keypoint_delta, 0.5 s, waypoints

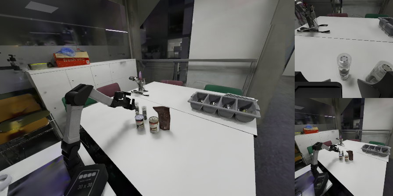R -175 478 847, 52 42 74, 82 -1 -57, 73. Camera 586, -3 41 91, 100 6 0

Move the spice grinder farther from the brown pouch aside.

R500507500497504500503506493
